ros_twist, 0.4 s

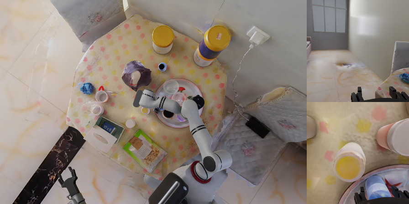R 346 -300 57, -19 -7 -98, 37 -93 0, 62. L 515 320 213, 92 -28 -28, -28 -96 5, 63. Camera 305 -203 1534, 6 -6 -100, -78 -63 -1

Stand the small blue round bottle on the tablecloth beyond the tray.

right_twist: {linear: {x: 0.001, y: 0.001, z: -0.001}, angular: {x: 0.01, y: 0.00, z: 0.00}}
right_gripper: {position: 0.022}
left_twist: {linear: {x: 0.000, y: 0.000, z: 0.000}, angular: {x: 0.00, y: 0.00, z: 0.00}}
left_gripper: {position: 0.063}
